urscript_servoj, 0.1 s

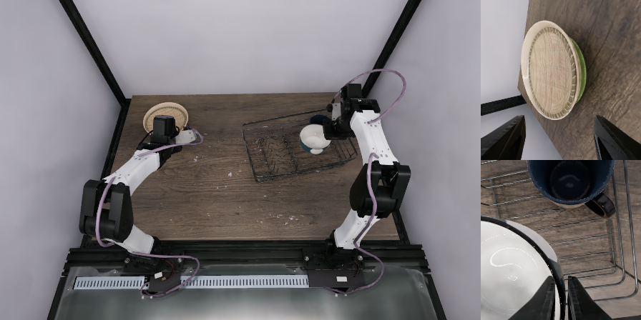R joints -4 101 92 -64 -5 -5, 394 -323 175, 32 5 -95, 3 -100 -4, 8. L joints -10 89 57 -11 -14 67, 430 267 144, 75 12 -65, -61 -27 -75, 49. Camera -170 -4 958, 51 1 -86, -1 -100 -1
servoj([-0.0772, 1.7543, 1.6110, -1.1105, -0.0808, -0.0937]) # right
rq_move(232) # right
servoj([-0.1818, 1.5512, 0.9942, -0.1836, -0.2516, 1.1621]) # left
rq_move(115) # left

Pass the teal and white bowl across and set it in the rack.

servoj([-0.0828, 1.7548, 1.6425, -1.1344, -0.0940, -0.1104]) # right
rq_move(255) # right
servoj([-0.1388, 1.6250, 0.9921, -0.1194, -0.2882, 1.2978]) # left
rq_move(113) # left
